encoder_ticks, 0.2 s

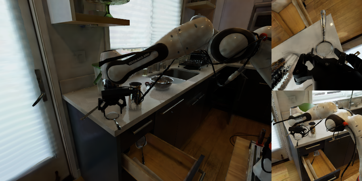R joints 16 43 7 -74 -5 117 51, 697 259 11, -1 0 -100, 48 87 0, 84. Camera 167 664 419, 62 -69 -37, -74 -67 1
2225,2540,2123,1205,1989,3384,2631,84

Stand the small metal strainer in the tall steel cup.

2231,2561,2118,1212,1986,3401,2646,84
